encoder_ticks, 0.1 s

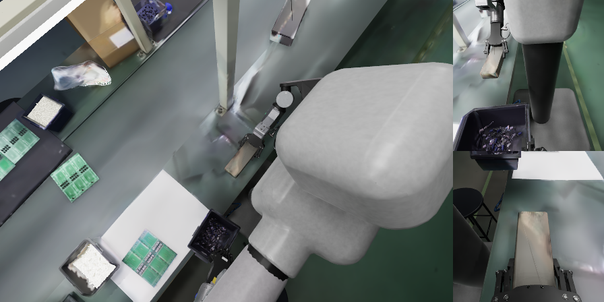R joints -24 49 -21 -115 3 3 51, 183 -54 20, 0 81 -58, 100 0 0, 62. L joints 16 113 81 -117 7 -45 20, 26 272 86, 14 -76 -64, -99 -10 -10, 2. Camera 118 163 873, 15 -19 -97, -78 -62 0
1773,2602,1808,737,2084,2079,2630,62,2234,3331,2972,720,2130,1531,2277,2

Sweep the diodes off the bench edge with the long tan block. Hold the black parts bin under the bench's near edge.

1773,2602,1808,737,2084,2079,2630,21,2233,3337,2915,728,2035,1513,2213,0
